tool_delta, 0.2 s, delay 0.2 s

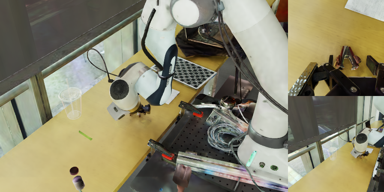R -31 909 1041, 14 79 60, 98 -3 -19, 72. Camera 936, 0 62 78, 100 0 0

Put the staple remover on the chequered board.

R497494505502499502499
